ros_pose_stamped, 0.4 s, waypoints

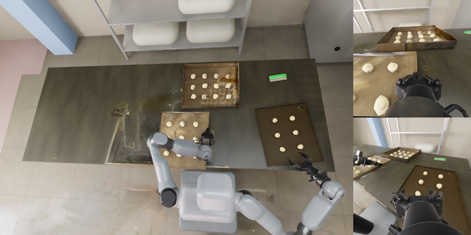R 299 -561 155, 70 41 -59, 50 -86 -1, 89. L 531 -1 10, 81 -5 -58, -6 -100 0, 3. Camera 5 -21 1725, 33 15 -93, 5 -99 -14
right_pose: {position: {x: 0.2986, y: -0.5614, z: 0.1551}, orientation: {x: -0.861, y: -0.230, z: -0.438, w: 0.122}}
right_gripper: {position: 0.0894}
left_pose: {position: {x: 0.5305, y: -0.0007, z: 0.0098}, orientation: {x: 0.889, y: -0.027, z: 0.456, w: 0.014}}
left_gripper: {position: 0.0026}

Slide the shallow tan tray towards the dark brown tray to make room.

left_pose: {position: {x: 0.5303, y: -0.0024, z: 0.0111}, orientation: {x: 0.889, y: -0.031, z: 0.457, w: 0.016}}
left_gripper: {position: 0.0197}
